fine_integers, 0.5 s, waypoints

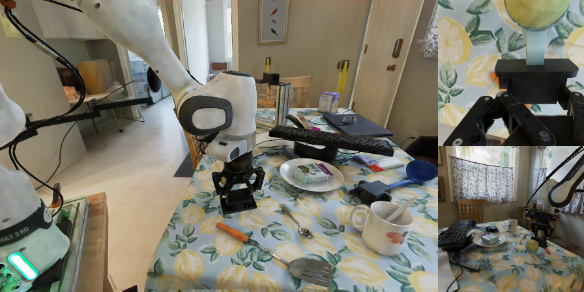R 514 -103 78, -1 1 -100, 96 -29 -1, 58. Camera 289 -526 482, 35 83 -43, 91 -41 -6
51426,-10274,7802,-25172,-18582,-1,5770

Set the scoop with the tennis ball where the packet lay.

57664,9252,7056,-25382,-18474,61,1732
